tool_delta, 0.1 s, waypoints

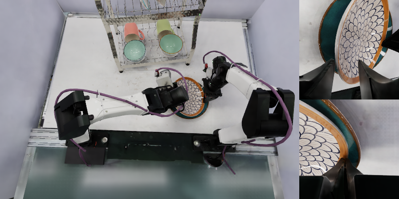R 280 792 247, -13 99 -2, 99 13 0, 0. L 114 721 228, 34 76 55, 88 -46 10, 41. Camera 827, 0 95 30, 100 0 0

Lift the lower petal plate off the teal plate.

R500499510501500500500 L500492525500499501481
